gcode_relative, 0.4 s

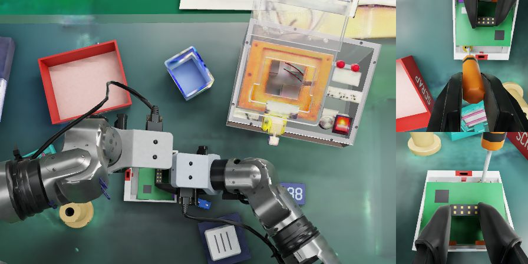R 222 37 30, 3 89 -46, 100 -4 0, 26. L 245 86 105, -1 -13 -99, -100 4 0, 17. Camera 169 -15 859, 15 -2 -99, -1 -100 1

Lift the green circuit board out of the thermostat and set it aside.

T1 G91 G1 X-0.5 Y2.5 Z2.9 A0.6 B0.0 C0.1 S0.0
T2 G91 G1 X0.0 Y-0.4 Z0.0 A0.0 B0.0 C0.0 S0.0
